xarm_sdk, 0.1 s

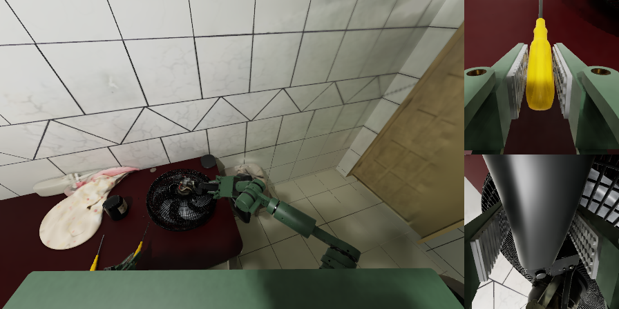R 618 113 138, 45 62 -64, -86 10 -51, 47. L 309 411 81, 79 -5 -62, 9 -98 19, 20. Base. Camera 110 0 846, 73 0 -68, -1 -100 0
right.set_servo_cartesian([617.7, 113.5, 137.8, -141.8, 35.0, -72.3])
right.set_gripper_position(464)
left.set_servo_cartesian([308.6, 411.1, 81.1, 162.9, -49.8, 18.6])
left.set_gripper_position(201)
base.move(0.0, 0.0, 0.0)

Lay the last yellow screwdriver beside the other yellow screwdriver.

right.set_servo_cartesian([617.9, 113.3, 137.8, -141.9, 35.0, -72.3])
right.set_gripper_position(19)
left.set_servo_cartesian([308.6, 411.1, 81.1, 163.2, -49.9, 18.3])
left.set_gripper_position(0)
base.move(-0.1, 0.0, 0.0)
